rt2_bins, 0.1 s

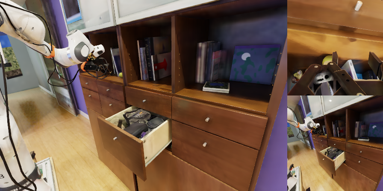R 558 334 49, 58 24 -78, -37 93 2, 57. Camera 166 -613 238, 55 76 -35, 79 -61 -8

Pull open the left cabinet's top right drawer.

0 122 130 121 127 131 123 152
